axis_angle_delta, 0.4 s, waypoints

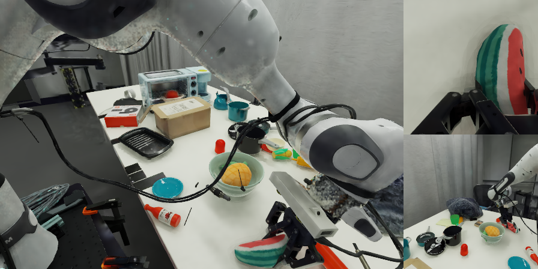R 480 -294 17, -47 19 -86, 37 93 1, 48. Camera 212 -412 470, 47 72 -50, 84 -55 0

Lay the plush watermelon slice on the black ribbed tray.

position: -0.6 0.6 0.3; rotation: -0.33 -0.32 0.89 0.6; gripper: 0.8
